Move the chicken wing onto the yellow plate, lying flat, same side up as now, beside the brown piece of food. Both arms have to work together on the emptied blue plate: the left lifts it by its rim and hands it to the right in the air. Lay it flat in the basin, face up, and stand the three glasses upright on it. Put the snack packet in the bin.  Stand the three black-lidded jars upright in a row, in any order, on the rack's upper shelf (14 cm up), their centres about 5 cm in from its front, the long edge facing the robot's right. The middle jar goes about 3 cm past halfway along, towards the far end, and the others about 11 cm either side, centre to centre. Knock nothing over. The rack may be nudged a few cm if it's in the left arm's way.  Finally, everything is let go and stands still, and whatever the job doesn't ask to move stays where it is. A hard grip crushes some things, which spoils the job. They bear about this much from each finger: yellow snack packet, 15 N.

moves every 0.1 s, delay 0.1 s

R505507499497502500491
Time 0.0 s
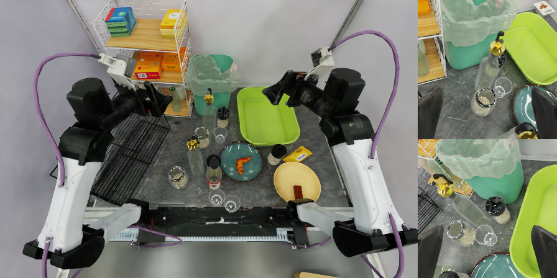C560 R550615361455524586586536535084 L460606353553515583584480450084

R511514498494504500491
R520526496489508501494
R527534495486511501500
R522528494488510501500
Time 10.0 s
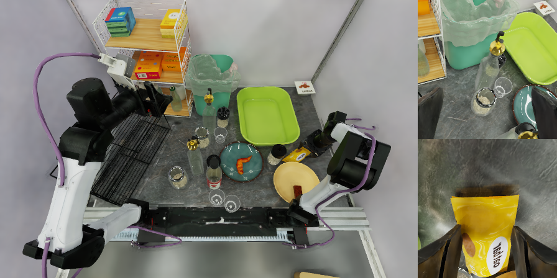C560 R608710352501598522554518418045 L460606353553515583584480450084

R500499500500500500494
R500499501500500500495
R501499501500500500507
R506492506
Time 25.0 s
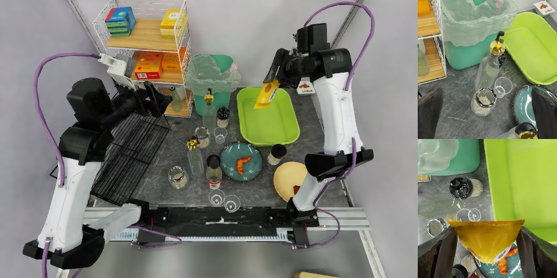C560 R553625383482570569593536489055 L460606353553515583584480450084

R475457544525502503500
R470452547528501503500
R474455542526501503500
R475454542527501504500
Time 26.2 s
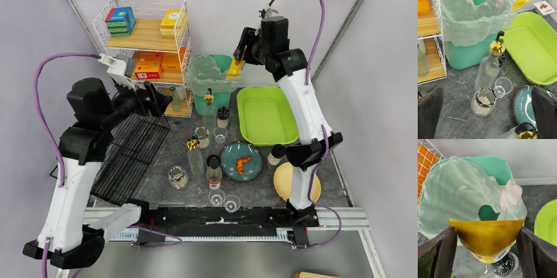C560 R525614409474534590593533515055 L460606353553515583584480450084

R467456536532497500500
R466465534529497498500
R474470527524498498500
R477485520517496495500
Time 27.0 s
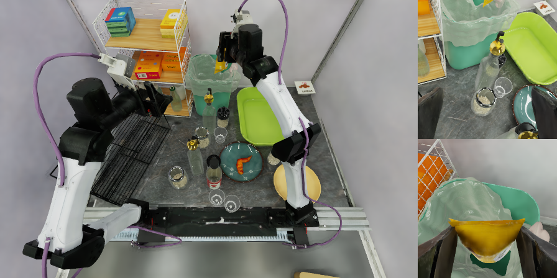C560 R511620420467524591594515530055 L460606353553515583584480450084

R487508501503491491500
R488516502502491491500
R488522504501491491500
R489521506502492492500
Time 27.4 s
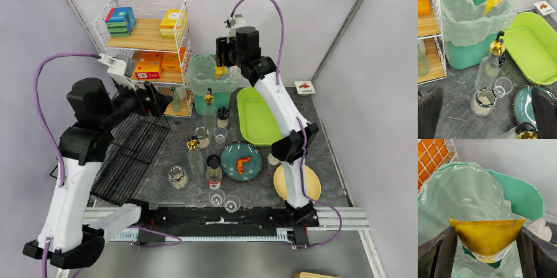C560 R509627419463531587593507537055 L459606353553515583584480450084

R489511509505494496500
R489503514508496500500
R489499517509498502500
R489492518511498504500
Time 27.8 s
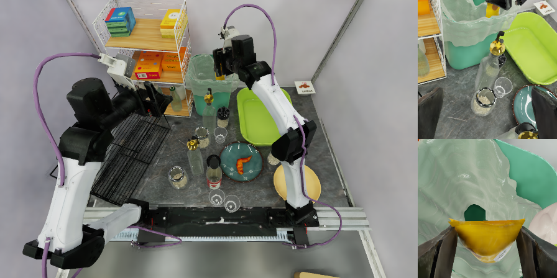C560 R508639418461541582591502542055 L459606353553515583584480450084

R490486519512499505500
R491484518512499505500
R491482517512500505500
R491484518512500505500
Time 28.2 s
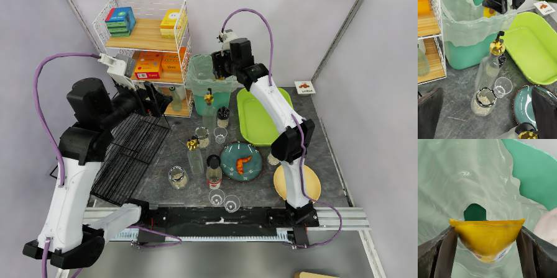C560 R507640419460540582590502543055 L459606353553515583584480450084

R491487518511500505500
R491490519511500505500
R492488518510500505500
R492485516510500504500
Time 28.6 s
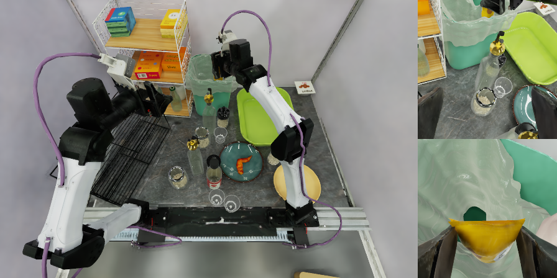C560 R506643421460540582590502543055 L459606353553515583584480450084

R493481514511500505500
R493477513511500505500
R495473513512500505500
R495473512512500505500
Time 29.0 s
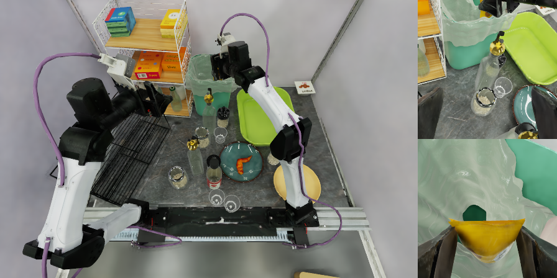C560 R506645421460541582590502543055 L459606353553515583584480450084

R495474512511500505500
R495477510510500505500
R496481508508500504500
R497485506506500503500
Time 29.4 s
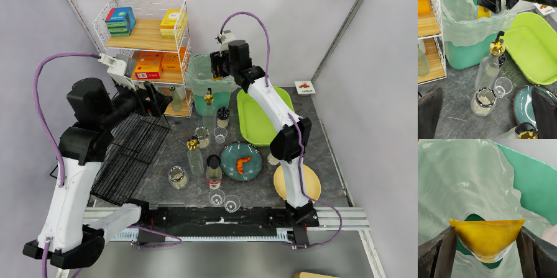C560 R505641423459534585590502543055 L459606353553515583584480450084

R499490504504500502500
R499494502
R500498500
hold
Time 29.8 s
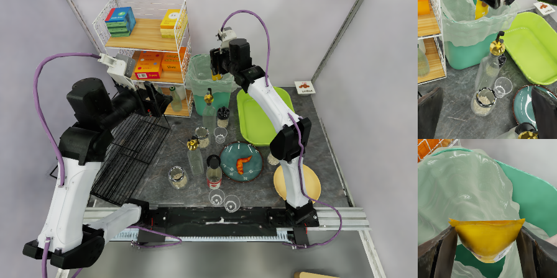C560 R505638424458530586590502543055 L459606353553515583584480450084

hold
hold
hold
R500501499499500500529
R500501499499500500529
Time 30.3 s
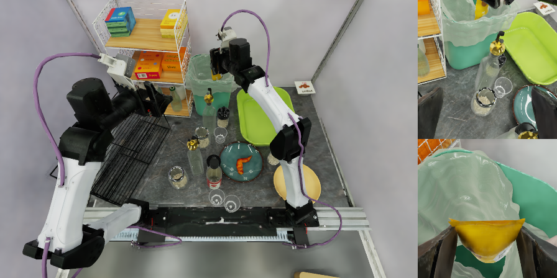C560 R505638424458530586590502543062 L459606353553515583584480450084

R501501499499500500521
hold
hold
hold
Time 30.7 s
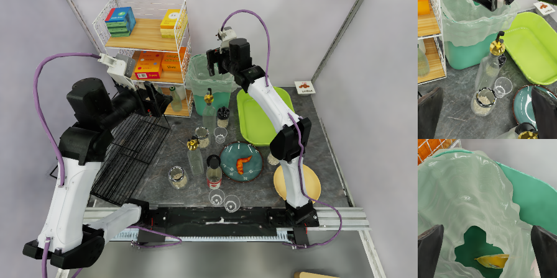C560 R504638424458530586590502544084 L459606353553515583584480450084

hold
R503492494 L510505499498500500500
R505483489 L520510498497501501500
R509476484499501500500 L532517497496501502500
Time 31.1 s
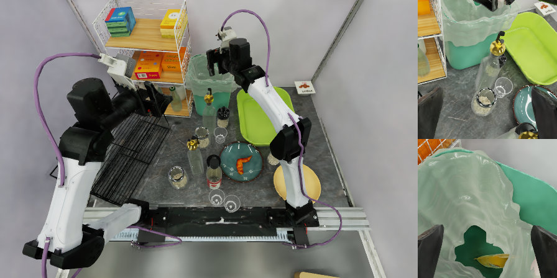C560 R505638424458530586590502544084 L460606353553515583584480450084

R513471481499502500500 L538524499494500502500
R515470478 L536527502494498503500
R524467474499505500500 L535525505495496503500
R532463470500507501500 L534522505497495503500
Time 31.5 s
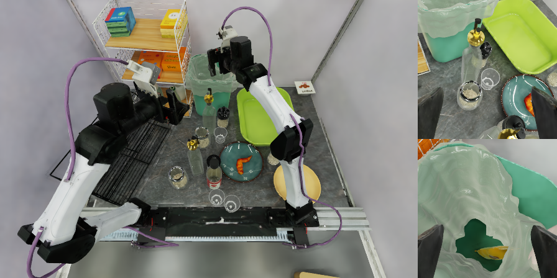C560 R506636421458534584590501544084 L475614350557523579582481446084

R539465468500509501500 L536521504498495503500
R534476475499508501500 L525514505499495502500
R539486479498510501500 L525515505499495502500
R542497481496511500500 L527515504499495502500
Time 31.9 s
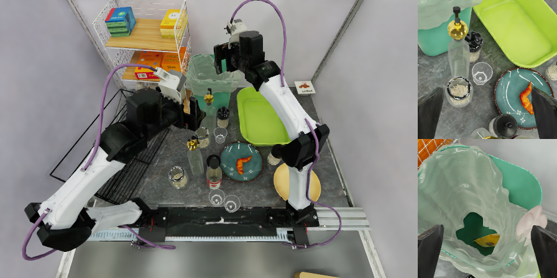C560 R514624413461531587591501540084 L485620349555528579583484447084

R546505477494512499500 L536518501499497502500
R538497481496510500500 L530516501499497501500
R539490478498510501500 L529518503498496501500
R541489476498510501500 L529517502498496501500
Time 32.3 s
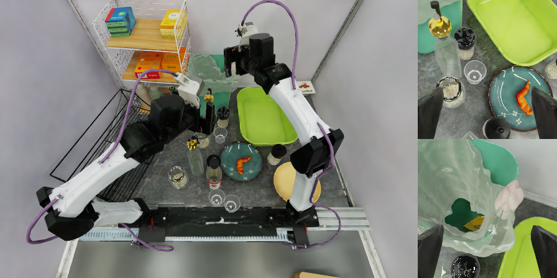C560 R523626408468535588594502534084 L495626349554532578584487447084

R546496472496511500500 L537518500498497501500
R539496478497509500500 L530514500
R539497478497510500500 L530511500498498500500
R540501477496510500500 L531507500499497499500
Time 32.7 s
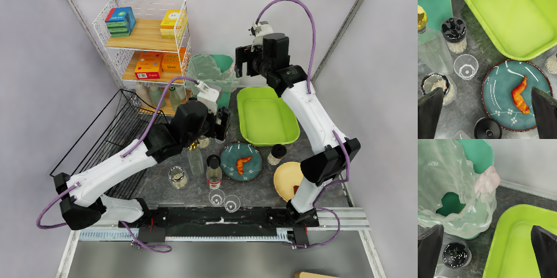C560 R533622402473536589596502528084 L505635348552539576585490447084

R545505473494510500500 L538507499499498498500
R538504477495509500500 L532505499
R538501476496509500500 L531507499499498499500
R537502475495509500500 L532505499500497498500
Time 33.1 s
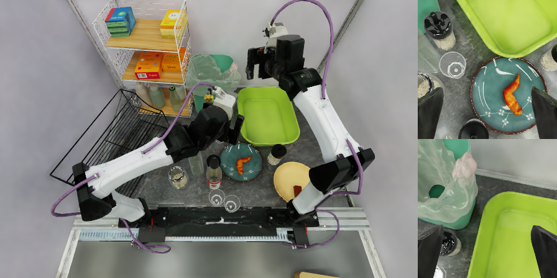C560 R543622397479538590597502522084 L514640347551542575584492447084

R542506472494510500500 L539506498500497499500
R536507477494509500500 L531507498
R534507476495508500500 L531510498499498500500
R531507476495508500500 L530510499499498499500
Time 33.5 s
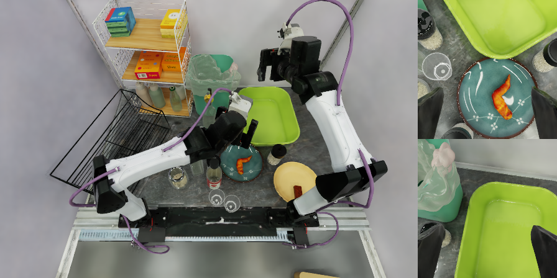C560 R552620392485539591599502516084 L524646346550545574584494447084

R536510475493508500500 L538509498499498499500
R529509479494507500500 L530509497
R525508481495506500500 L531512496499498500500
R520510481495505500500 L530513496498498501500
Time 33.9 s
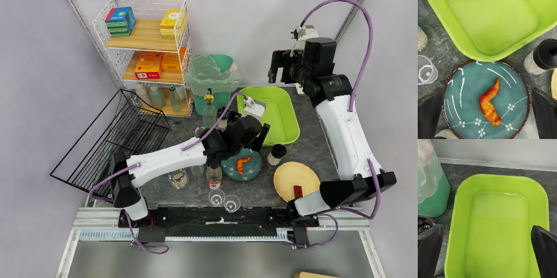C560 R562618386491541591600502509084 L535652345549548573584495446084

R523511481494505500500 L537513496498498500500
R520511484495504500500 L528512495498498501500
R516509485495503500500 L526519494497498503500
R511510486496502501500 L527519494496498504500
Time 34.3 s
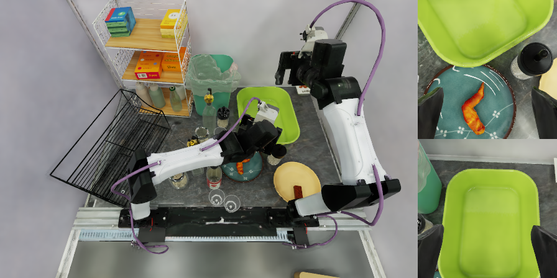C560 R567618383495542590600502504084 L545658344549550571584495446084

R511510486495502500500 L534518495496498503500
R510510488496502500500 L526517494497498503500
R507509490496502500500 L523522492497498505500
R504509492497501500500 L521520492497498505500
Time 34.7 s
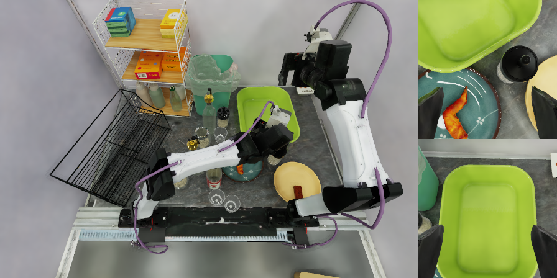C560 R569619382496544590600503503084 L555662343548553570584495446084

R503509493497501500500 L525515494498498503500
R503508493 L518514494498498503500
R503508493 L512515494499498505500
R503507494 L509511495499498504500
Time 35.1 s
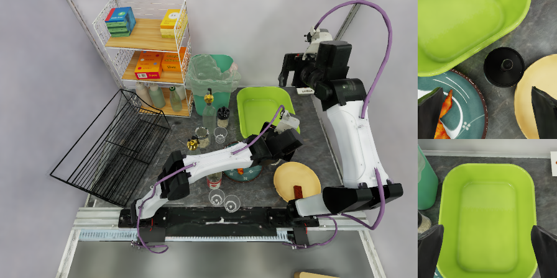C560 R569619381496544589600503503084 L563667342547556568584496446084

R503505495 L510508496500498503500
R502503498 L508508495500499503500
R501502500 L506509495500499504500
L503507495500499504500
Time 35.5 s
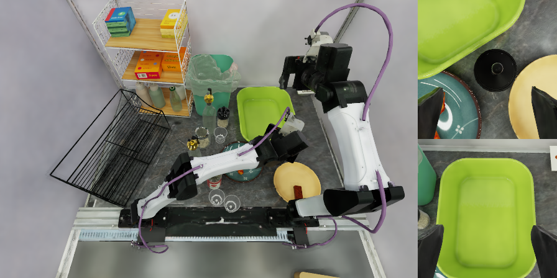C560 R570621380496546589600502503084 L567670342546557568584497446084

L503506496501498503500
L503506496501498503500
L504506496501498503500
L505506496501499503500
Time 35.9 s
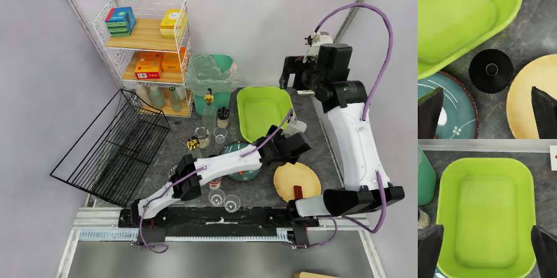C560 R570621380496546589600502503084 L569671341546557568584498445084

L501506496501499503500
L498505497500498503500
L497502497
L497501497
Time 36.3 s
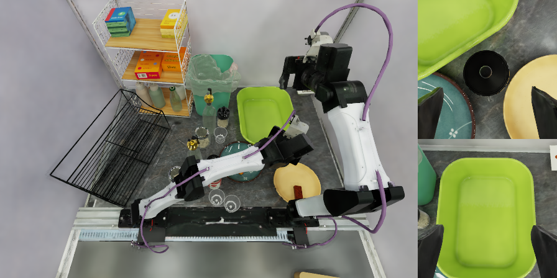C560 R570621380496546589600502503084 L570672341546557568584499445084

L497502497
L497503497
L498502498
L499502498
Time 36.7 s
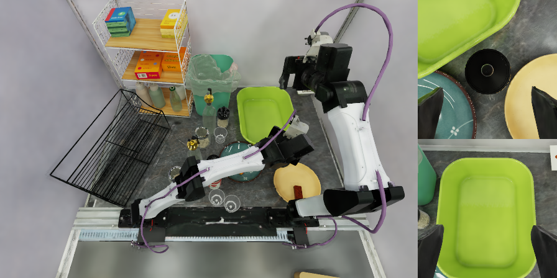C560 R570621380496546589600503503084 L570672341544558569584500446084

hold
hold
hold
hold
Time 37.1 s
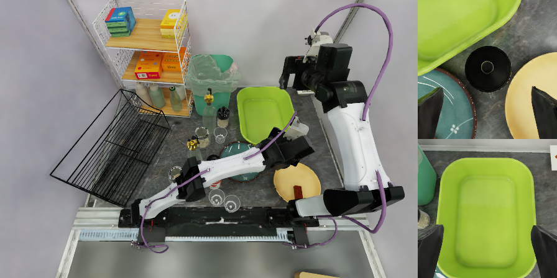C560 R570621380496546589600503503084 L569673340543558569585500447084

hold
L503509505
L506518509
L508530512
L509539514
L508542514
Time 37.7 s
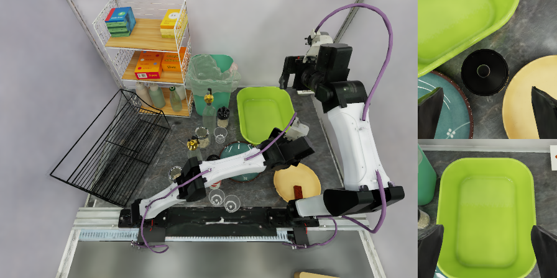C560 R570621380496546589600503503084 L571677341543558569585500447084

L506531514
L505523513
L504517512
L504516510
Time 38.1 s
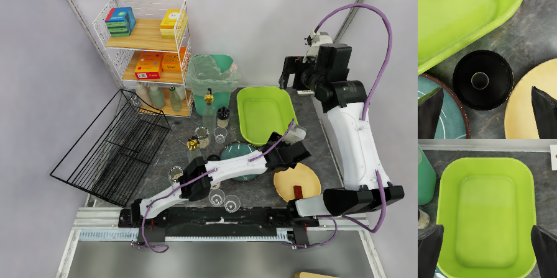C560 R570621380496546589600503503084 L572685343542558570585500448084

L503519509
L502519508
L502520508
L501520508500503501500
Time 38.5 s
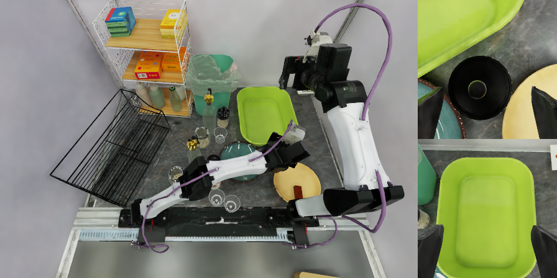C560 R570621380496546589600503503084 L573687344543557570586499448084

L501520508500503501500
L500518508500503502500
L501510507
L501508506
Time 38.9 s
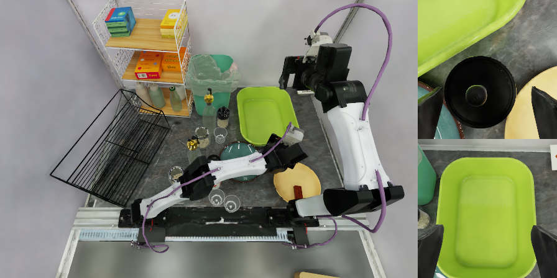C560 R570621380496546589600503503084 L573691344543557570585500448084

L500507505
L500507505
L500507505
L500507505
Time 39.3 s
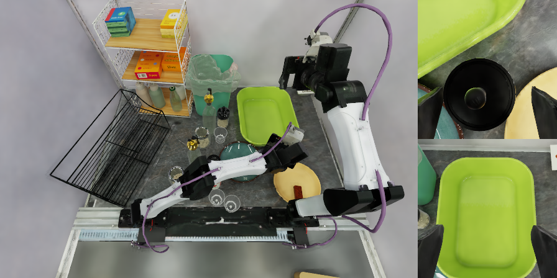C560 R570621380496546589600503503084 L574691345543557570585500447084

L499507503
L500505501
L500503498
L501501498
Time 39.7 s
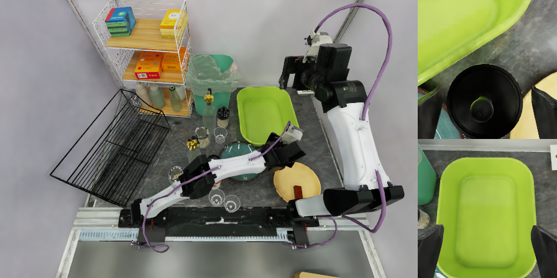C560 R570621380496546589600503503084 L573693346544558569584501446084

hold
hold
hold
L500499499500500499460
L500499500500499499460
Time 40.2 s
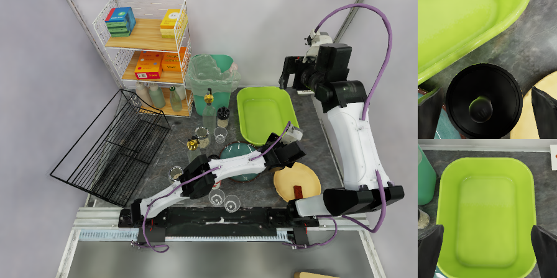C560 R570621380496546589600503503084 L574693346544558569584501446072

L500499500500499500460
L499499499499499500460
L499499500499499500460
L499499500499499500460
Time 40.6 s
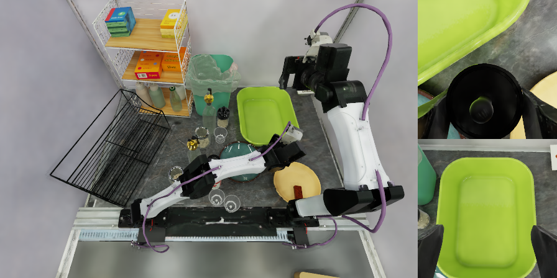C560 R570621380496546589600503503084 L574693346544557569584501446061

L501481501500499498490
L502464501501499496490
L502450502502499495490
L503438503503498492490
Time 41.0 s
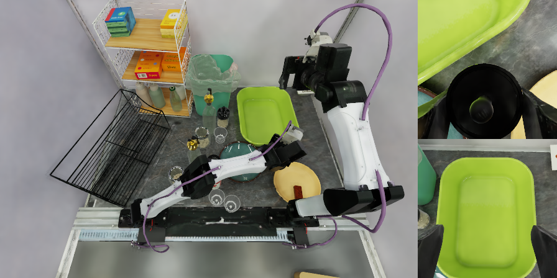C560 R570621380496546589600503503084 L573691346543559569584502446061

L494442500502496492490
L482455496500495495490
L464471493498493499490
L453465492499492498490
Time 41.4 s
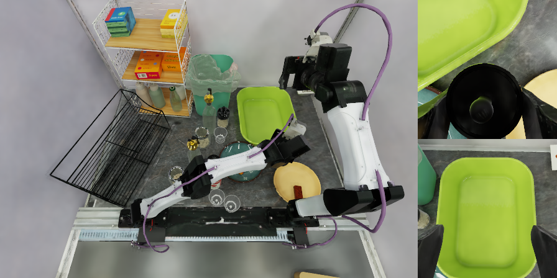C560 R570621380496546589600503503084 L570687345540561568585502448061

L454449495501492493490
L454438500503492491490
L455439504504491491490
L453448508504490491490
